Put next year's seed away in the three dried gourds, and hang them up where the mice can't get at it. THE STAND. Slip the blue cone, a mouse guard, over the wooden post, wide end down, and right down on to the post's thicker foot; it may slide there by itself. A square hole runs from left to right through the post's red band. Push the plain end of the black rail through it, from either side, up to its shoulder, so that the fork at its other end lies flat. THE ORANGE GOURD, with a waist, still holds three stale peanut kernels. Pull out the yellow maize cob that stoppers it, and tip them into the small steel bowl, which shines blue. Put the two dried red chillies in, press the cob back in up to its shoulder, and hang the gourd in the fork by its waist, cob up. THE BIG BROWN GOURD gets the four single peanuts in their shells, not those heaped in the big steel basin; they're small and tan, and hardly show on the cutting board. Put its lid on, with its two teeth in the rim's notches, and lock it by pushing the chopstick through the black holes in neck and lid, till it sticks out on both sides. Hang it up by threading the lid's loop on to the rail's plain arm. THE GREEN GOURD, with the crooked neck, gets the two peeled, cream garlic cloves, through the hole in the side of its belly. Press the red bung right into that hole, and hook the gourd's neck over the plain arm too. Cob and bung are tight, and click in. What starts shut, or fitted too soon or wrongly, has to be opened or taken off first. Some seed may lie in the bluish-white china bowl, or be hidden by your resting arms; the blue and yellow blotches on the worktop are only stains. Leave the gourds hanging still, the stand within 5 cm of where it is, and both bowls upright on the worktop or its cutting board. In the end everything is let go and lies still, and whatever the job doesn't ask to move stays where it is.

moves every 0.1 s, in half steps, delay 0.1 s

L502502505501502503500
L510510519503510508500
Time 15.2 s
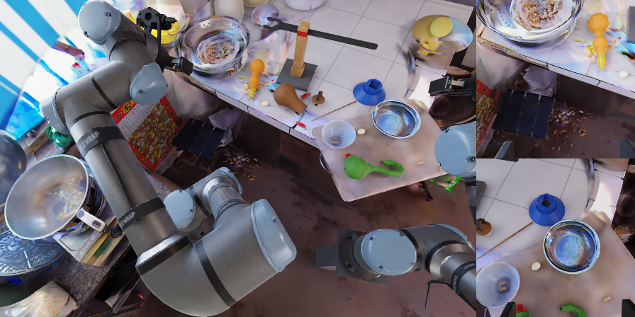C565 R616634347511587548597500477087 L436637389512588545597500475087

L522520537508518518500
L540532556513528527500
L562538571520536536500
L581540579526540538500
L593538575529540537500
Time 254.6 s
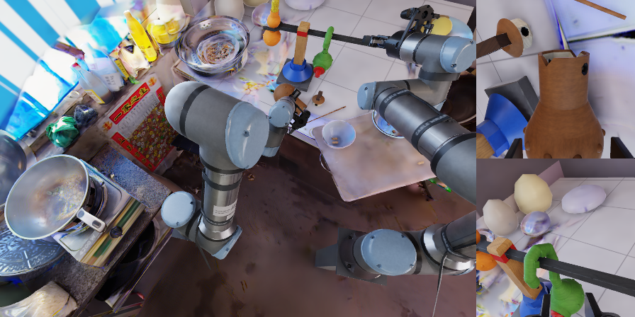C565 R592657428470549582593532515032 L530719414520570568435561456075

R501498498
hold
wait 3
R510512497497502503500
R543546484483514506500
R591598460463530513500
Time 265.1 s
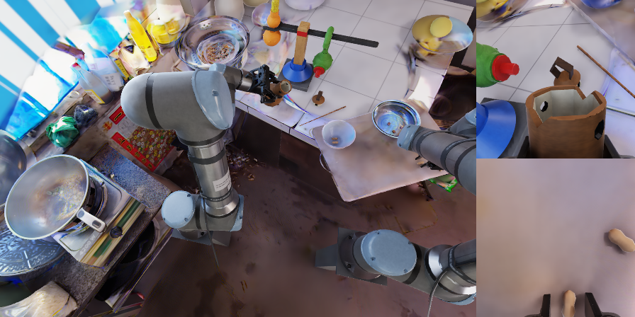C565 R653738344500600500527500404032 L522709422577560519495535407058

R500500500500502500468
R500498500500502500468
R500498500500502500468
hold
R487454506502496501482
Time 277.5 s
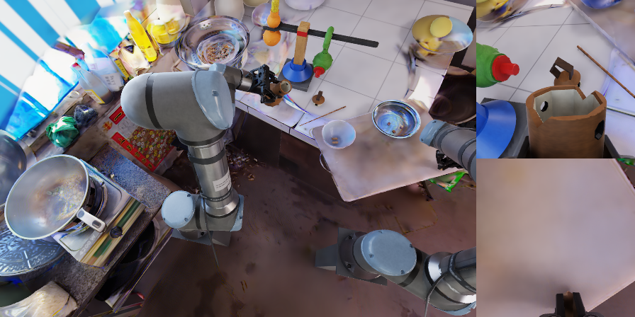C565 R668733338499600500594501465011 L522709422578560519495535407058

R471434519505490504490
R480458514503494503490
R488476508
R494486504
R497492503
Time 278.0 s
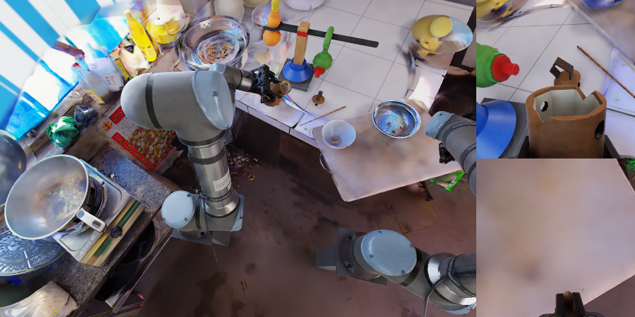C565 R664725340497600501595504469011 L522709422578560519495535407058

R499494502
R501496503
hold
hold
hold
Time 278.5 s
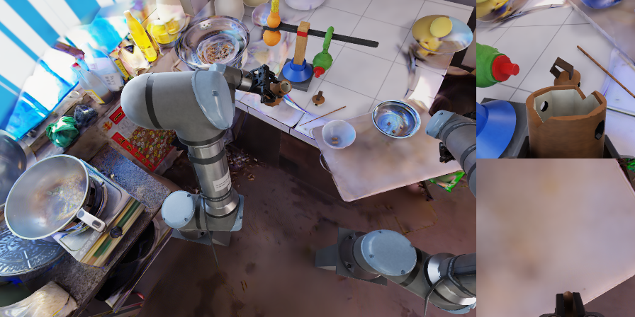C565 R664724340496600502595504469011 L522709422578560519495535407058

hold
R493500512502498501490
R475492554506494500490
R441482614512486502490
R392468685518478505490
R331452748522468509490
R351458708519474507490
R297448736521468512490
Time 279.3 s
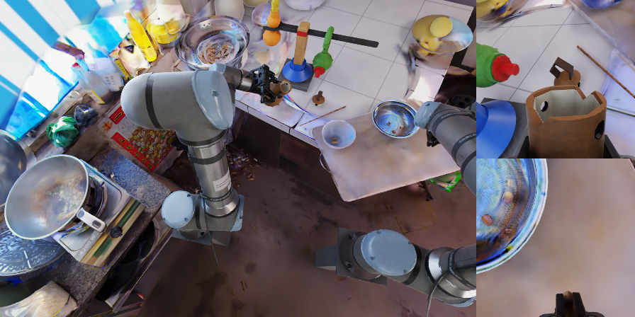C565 R653720360494600508597507477011 L522709422578560519495535407058

R339462671515476510490
R274448702518468514490
R319460651515476512490
R243446677518468515490
R295458631514474514490
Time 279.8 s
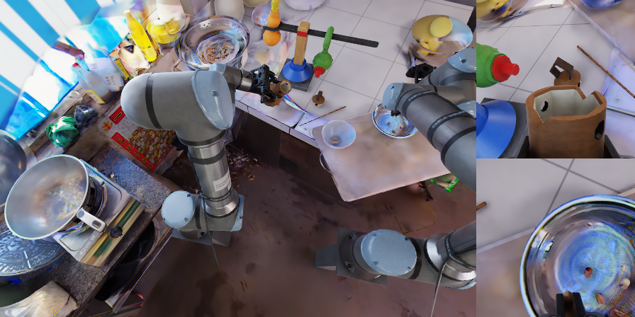C565 R625713389487598516599515493011 L522709422578560519495535407058

R217444648514466518490
R278456607511474515490
R205444613512466520490
R269456580509474516490
R209446576510468519490
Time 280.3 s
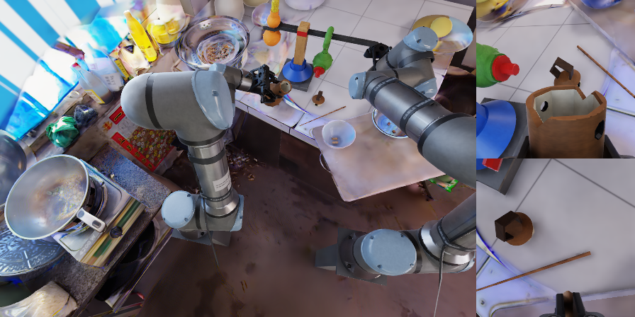C565 R584705411474594520596524511011 L522709422578560519495535407058

R277460551507476516490
R231450541508472518490
R295464526505478515490
R269458515504476517490
R275460505502476516490
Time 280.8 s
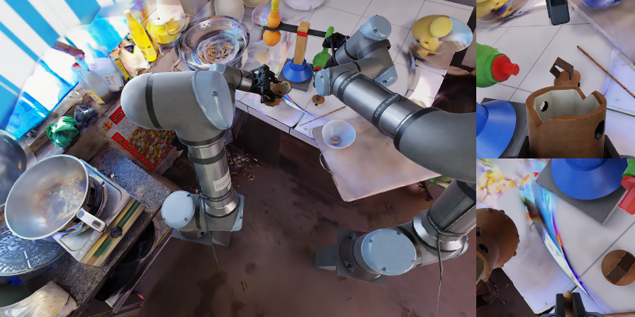C565 R551698418464591520592531524011 L522709422578560519495535407058

R305464499501478513490
R358476496501484509490
R412486496500490506490
R452494496
R477498498
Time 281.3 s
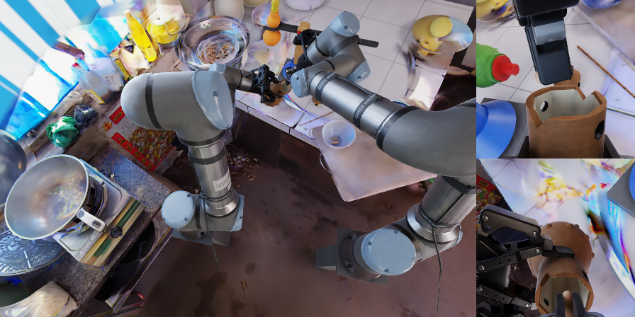C565 R526693418457589517587536533011 L522709422578560519495535407058

R489500500
R494502500
hold
hold
hold
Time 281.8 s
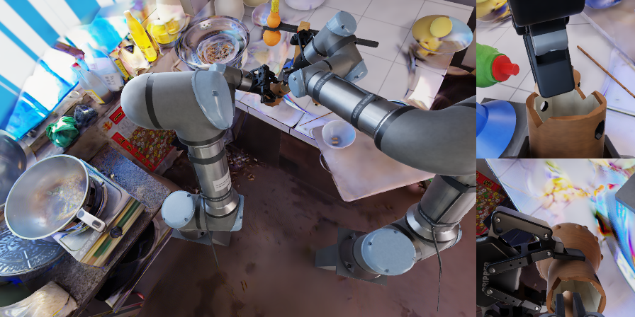C565 R524693418456588516587537534011 L522709422578560519495535407058

hold
hold
R503500499501500498514
R503500499501500498512
R503500499501500498512
R503498499500500500512
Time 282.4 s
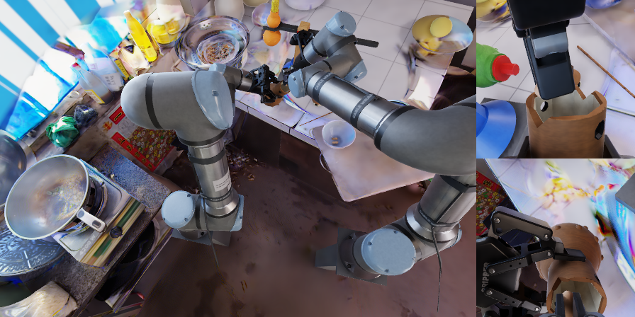C565 R524693418457589516587536534019 L522709422578560519495535407058

R504452495500498500496
R507404492501498498493
R532372472502488494494
R557354453504478491494
R580352437506468485500
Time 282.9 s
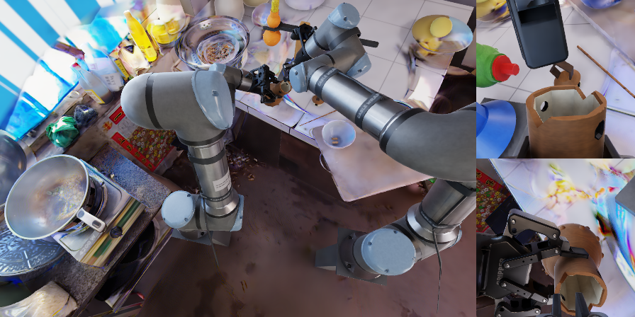C565 R526683416458589515586535536016 L522709422578560519495535407058

R569386445505472487500
R577388440505470487500
R581386435506468485500
R591374426507464483500
R581388435506468485500
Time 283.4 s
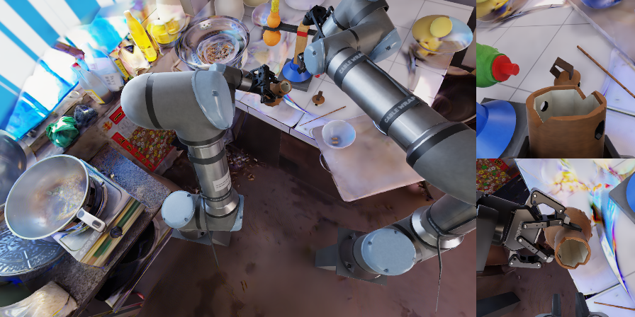C565 R538665407462592511582527551016 L522709422578560519495535407058

R569408445504474489500
R546438464503482493500
R528462479501490496500
R515478489501494498500
R508488497
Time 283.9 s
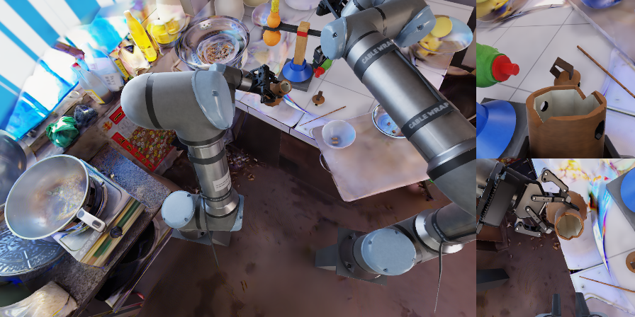C565 R546654400466594509577522560016 L522709422578560519495535407058

R504492500
R502496501
hold
hold
hold
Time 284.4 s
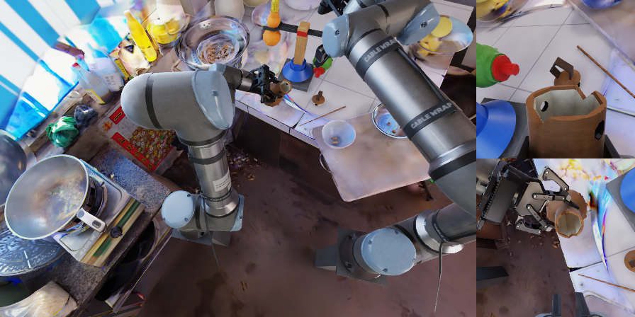C565 R546653400466594509576522561016 L522709422578560519495535407058

hold
R502508501503498499500
R508534501504492495500
R520572499508482490500
R534620494511470483500
R548662487513456477500
R563700475515446472500
R578726459515436467500
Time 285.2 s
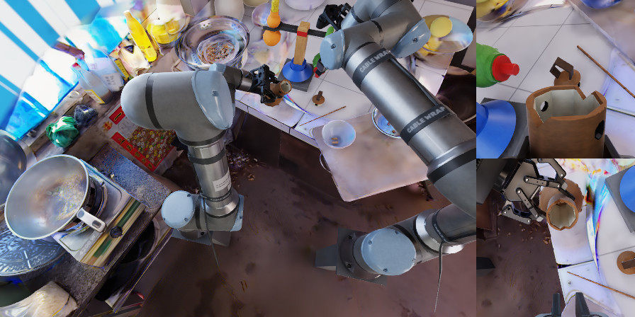C565 R551668399472595510568513572016 L522709422578560519495535407058

R591744443514428463500
R573692449510444469500
R580692437508440469500
R585688424506440468500
R593692410506434468500
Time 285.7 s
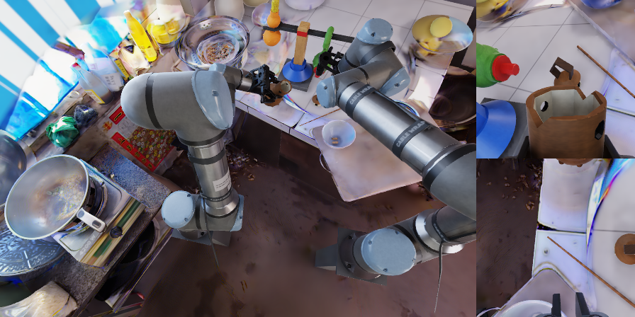C565 R562699392485598509542498591016 L522709422578560519495535407058

R597686398504434467500
R594666397501438470500
R581636407499448474500
R563600426499460480500
R543564450499474487500
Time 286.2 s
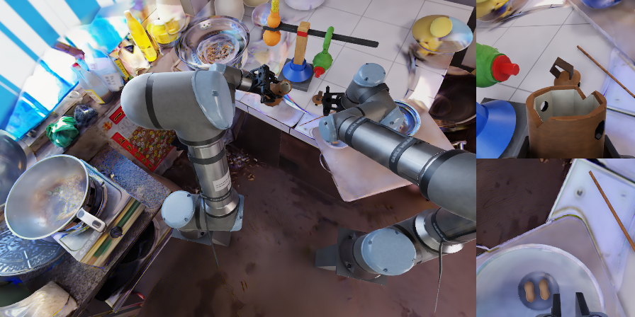C565 R576724378498600508511492599016 L522709422578560519495535407058

R525538469498484493500
R514520482500492496500
R508512490
R504508495
R501506496
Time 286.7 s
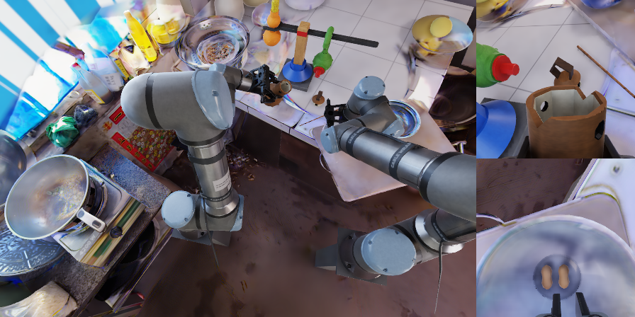C565 R579728375500600508505492600016 L522709422578560519495535407058

R501504498
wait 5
R496504500
R492508503
R490510505
R490512505500498500500
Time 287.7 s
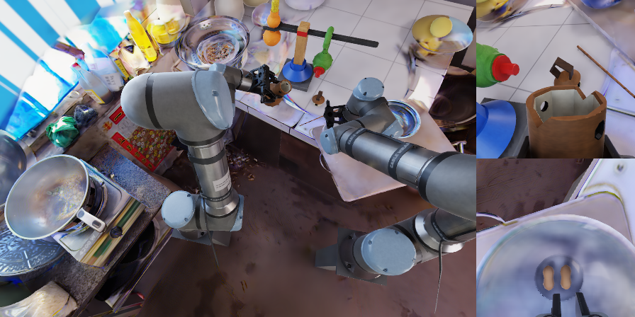C565 R578729374501600508504492600016 L522709422578560519495535407058

R490512505
R490512505
R490512505
R492510503500498500500
R492508503
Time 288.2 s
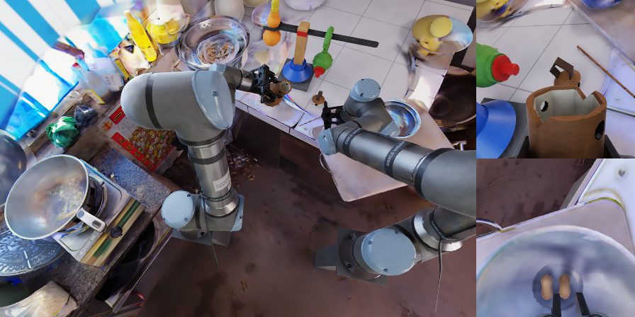C565 R577731375501600508503492600016 L522709422578560519495535407058

R495508502
R497508503
R497508501
R497508501
R498508499
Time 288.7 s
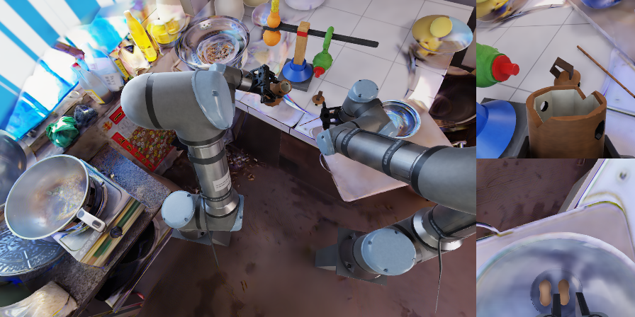C565 R576732375501600508503492600016 L522709422578560519495535407058

R498508499
R500508500
R499508502
R499508502
R499508502
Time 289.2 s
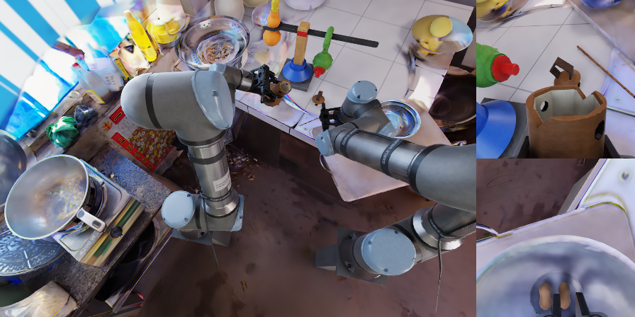C565 R576733375501600508503492600016 L522709422578560519495535407058

R500508500
R500508500
R500508500
R500506500
hold
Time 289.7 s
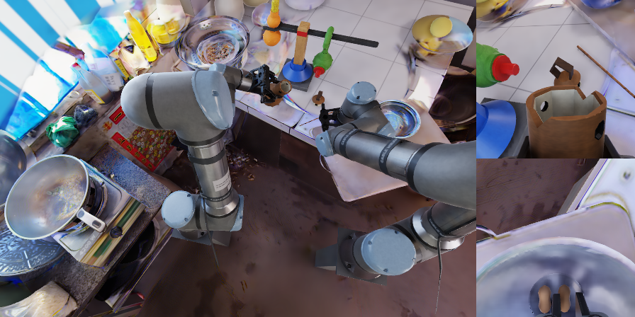C565 R576735376501600508503492600016 L522709422578560519495535407058

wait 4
R500500500500498500500
R501502498
R501504498
R501506498
R499508497
R499508497
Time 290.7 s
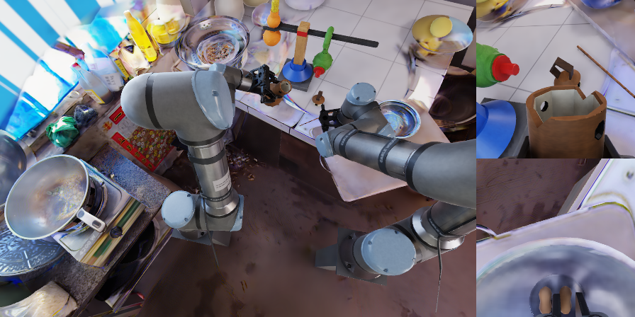C565 R576735375500600508502492600016 L522709422578560519495535407058

R500508496
R500508496
R499506497
R499506497
R499506497
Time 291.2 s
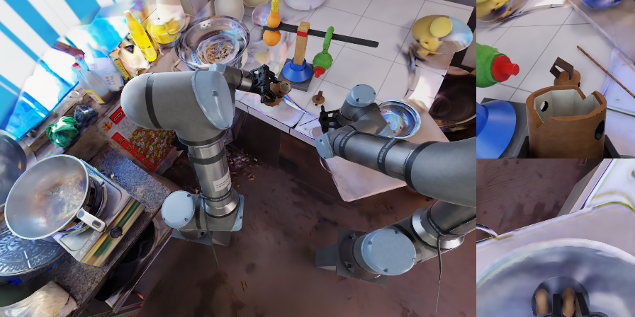C565 R576737375500600508502492600016 L522709422578560519495535407058

R499506497
R499506497
R499504497
hold
hold
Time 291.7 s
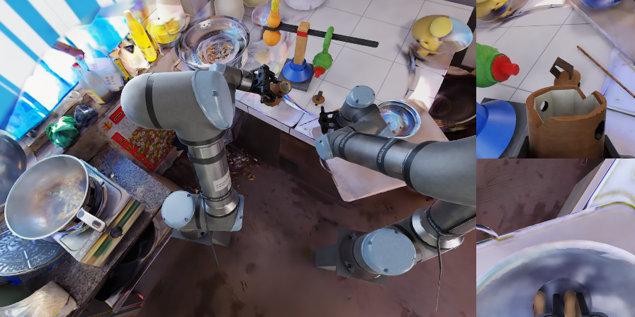C565 R576737374500600508502492600016 L522709422578560519495535407058

hold
hold
R500500500499500502484
R500500500499500502484
R500500500499500502484
hold
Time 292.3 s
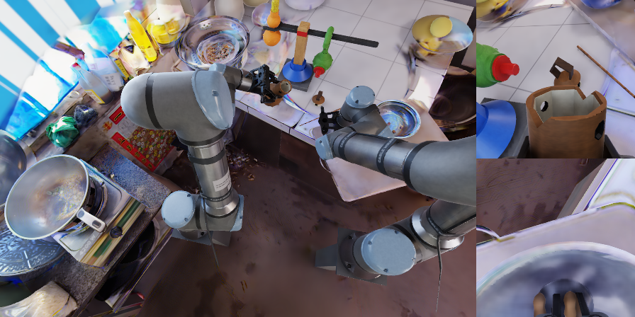C565 R575738374500600507502493600011 L522709422578560519495535407058

R496452505501502503490
R490406509503502503490
R464372531508508512490
R441354552514512520490
R419350570517516528490
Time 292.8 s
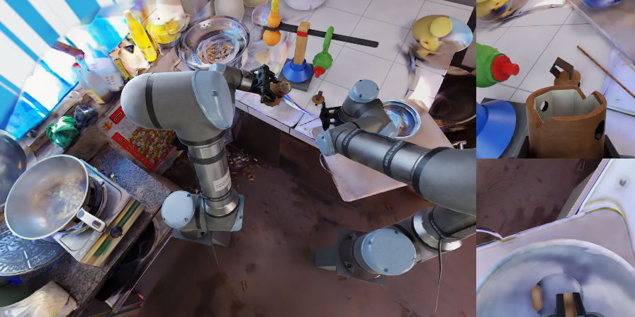C565 R574729376498600508503492600011 L522709422578560519495535407058

R431384557514512525490
R424384563515514527490
R421384566515516527490
R411374575518518531490
R427400560514514525490
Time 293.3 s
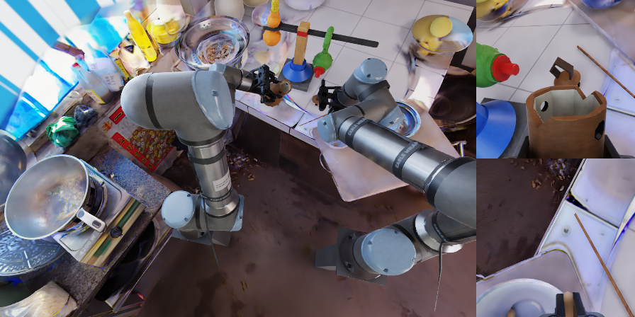C565 R562709386484597518514484598011 L522709422578560519495535407058

R449428542511510517490
R469456524506506511490
R485476511502502505490
R492488505
R495492502
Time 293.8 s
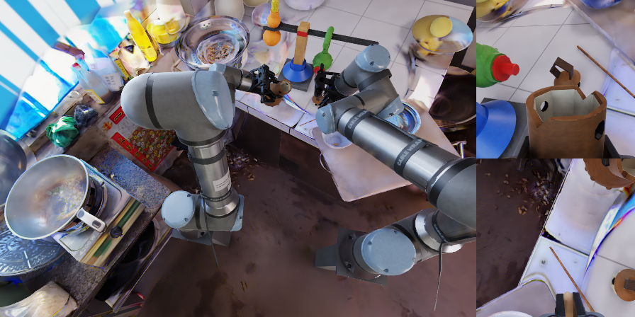C565 R556701391478595522519482596011 L522709422578560519495535407058

R497496501
hold
hold
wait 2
R465492536505504504490
R381472613512512518490
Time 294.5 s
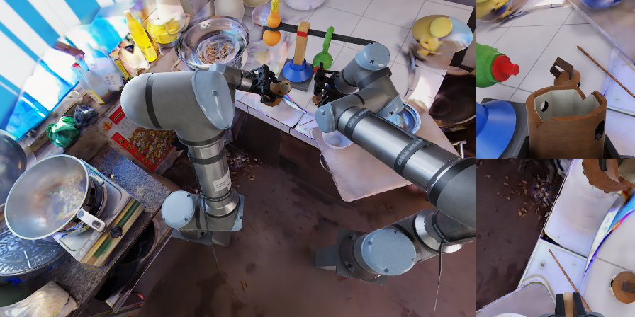C565 R555700392477595522519482596011 L522709422578560519495535407058

R294456682520520531490
R312460665519518529490
R310466653516516530490
R368478601509510521490
R415488564506506513490
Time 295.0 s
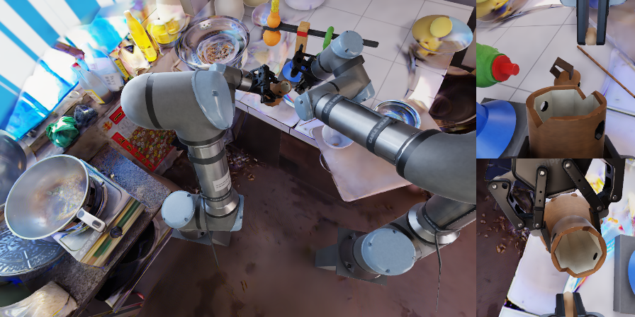C565 R530694414467589533530477593011 L522709422578560519495535407058

R453494533503504508490
R476498517
R488500508
R494502504
hold
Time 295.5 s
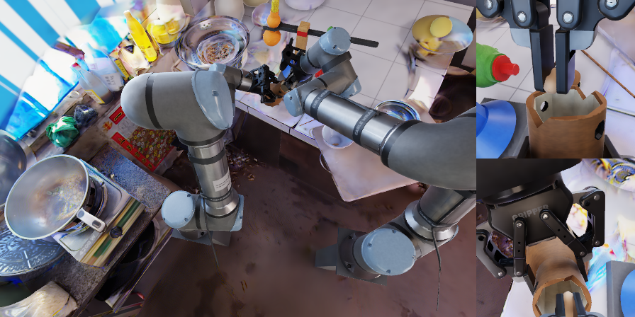C565 R524693418465587535532476592011 L522709422578560519495535407058

hold
hold
hold
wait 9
R502498501500500500514
R502498501500500500512
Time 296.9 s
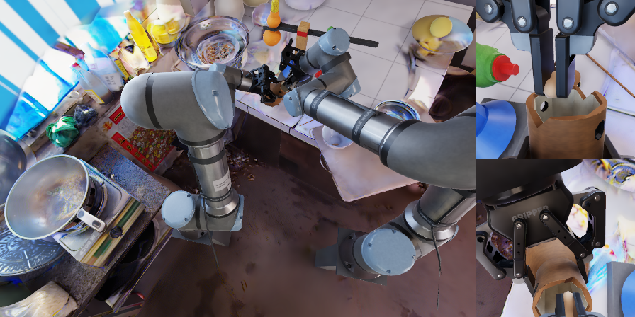C565 R524693418465587535532476592011 L522709422578560519495535407058

R500498500500500500512
R500498500500500500512
R510456491497498497500
R519412484493496495500
R543380461487490489500
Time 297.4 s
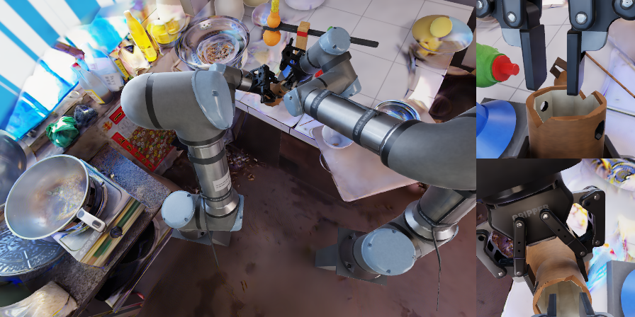C565 R524692418465587534532477592023 L522709422578560519495535407058

R564362441481486482500
R578360425476484478500
R588362418473482475500
R568396434480486479500
R548430454486490486500
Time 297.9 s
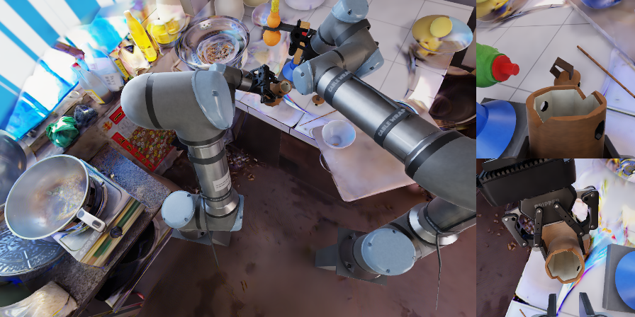C565 R535671408473594522523484596023 L522709422578560519495535407058

R528460472492494493500
R514480486497496497500
R507490494
R503496499
hold
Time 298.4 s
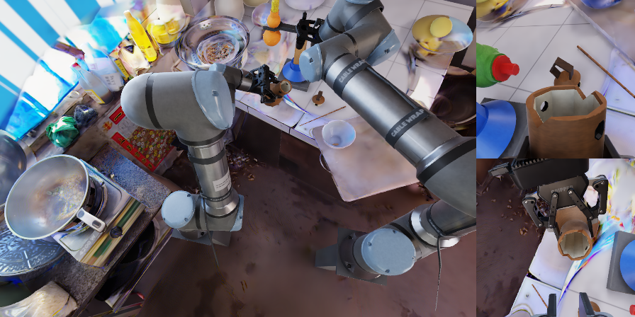C565 R538666405475595518519487597023 L522709422578560519495535407058

hold
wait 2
R510522497499500497500
R537574482493498491500
R579648456488492482500
R625726420479486472500
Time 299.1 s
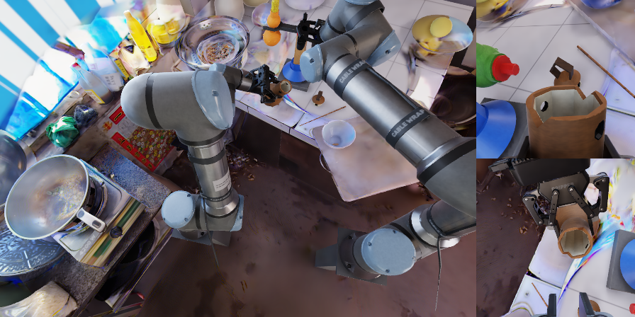C565 R540668404476596517519487597023 L522709422578560519495535407058

R611698425481488478500
R639734391476484474500
R605672412482488480500
R629700378476486478500
R598650403481488482500
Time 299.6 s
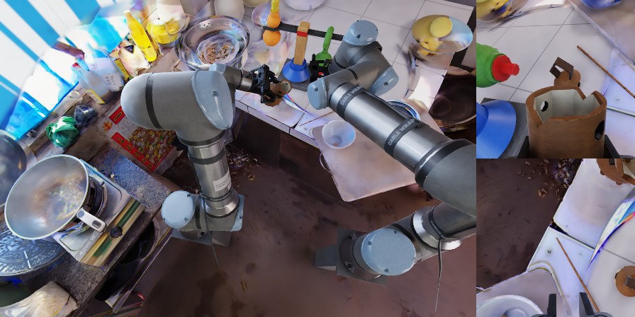C565 R557699393488599506511495599023 L522709422578560519495535407058

R616668373478486481500
R616662361477486482500
R604642371478486485500
R577602401483490489500
R549564435490494494500
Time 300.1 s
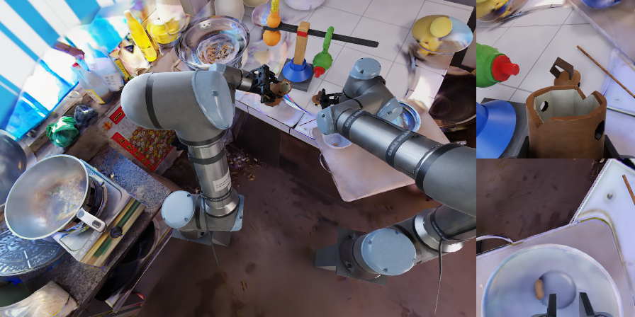C565 R574722375497600495504505600023 L522709422578560519495535407058

R526534465493496495500
R514518482
R506510490
R505506493
R501504496
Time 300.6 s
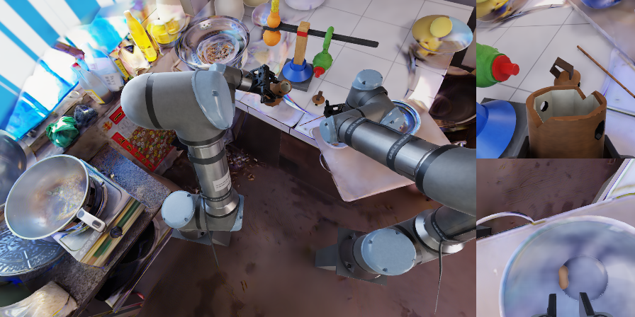C565 R578728369499600491502509600023 L522709422578560519495535407058

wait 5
R497500501
R496502500
R496504500
R496504500
R496506500
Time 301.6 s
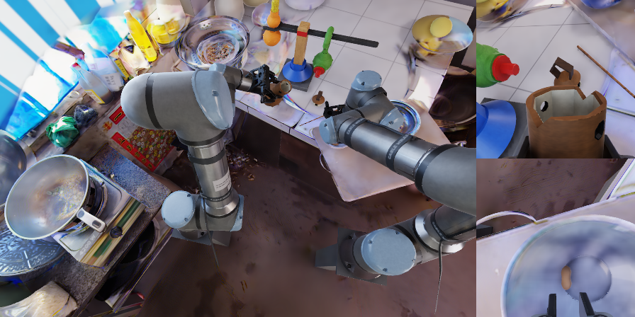C565 R578729369500600491502509600023 L522709422578560519495535407058

R496508499
R494508498
R494508498
R494508498
R494506498
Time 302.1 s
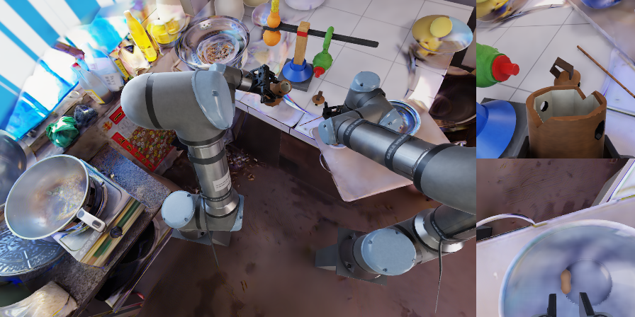C565 R577730369500600491502509600023 L522709422578560519495535407058

R494506498
R494506500
R496508500
R496508500
R496508499
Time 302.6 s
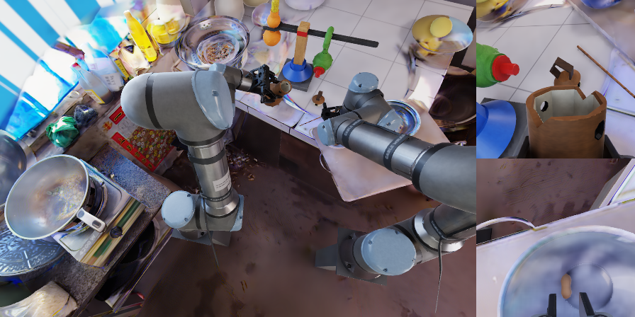C565 R577731369500600491502509600023 L522709422578560519495535407058

R494508498
R496506499
R496506499
R498506499
R498508499
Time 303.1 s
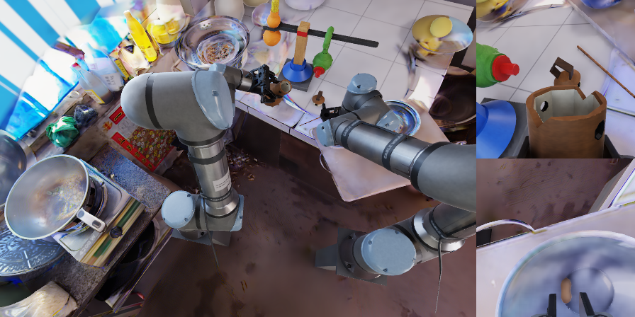C565 R576732369500600491502509600023 L522709422578560519495535407058

R498508499
R498508499
R498508499
R498510499
R498510499
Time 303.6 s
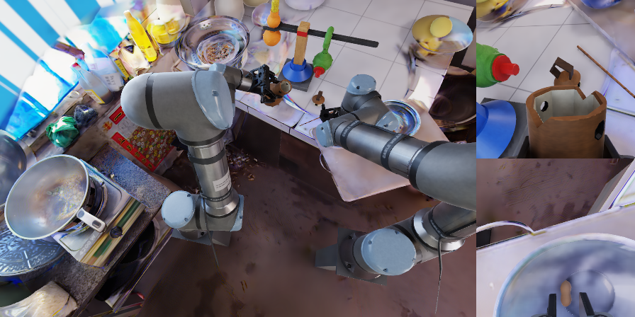C565 R576733369500600491502509600023 L522709422578560519495535407058

R498510499
R498508499
R500508500
R501508498
R501510498
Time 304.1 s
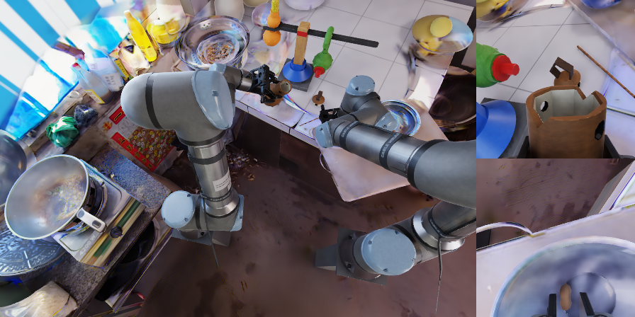C565 R575734369500600491502509600023 L522709422578560519495535407058

R501510498
R500510500
R500508500
R499508502
R501508503
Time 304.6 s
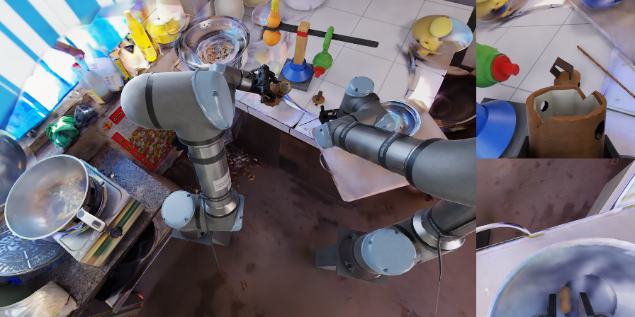C565 R575735369500600491502509600023 L522709422578560519495535407058

R501508503
R500508504
R500506504
R502506507
R502504507
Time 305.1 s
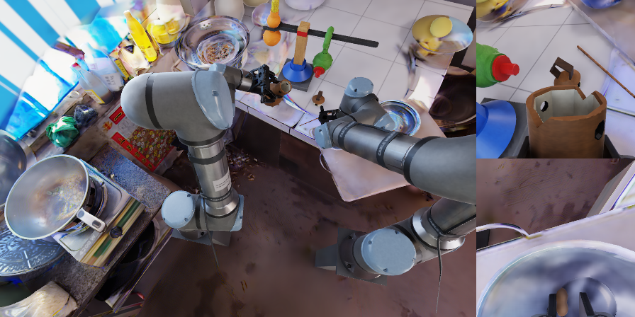C565 R575736369500600491502509600023 L522709422578560519495535407058

R502504507
R502502507
R502502507
R502504507
R502504507
